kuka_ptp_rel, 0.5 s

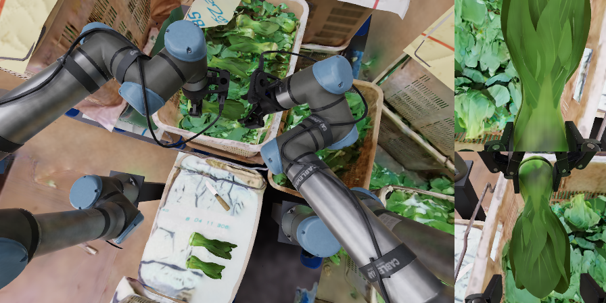R joints -50 -77 -129 -38 120 -44, 349 -96 915, -1 65 -76, 100 1 0, 76. L joints -122 -92 -100 -84 96 54, 347 46 910, -3 11 -99, -100 -7 2, 52. Camera 102 -144 1543, 16 11 -98, 17 -98 -9

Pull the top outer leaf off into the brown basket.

R: PTP_REL {A1 0.38, A2 -0.50, A3 -0.23, A4 0.86, A5 -0.17, A6 0.35}
R: GRIP(32.0)
L: GRIP(11.3)
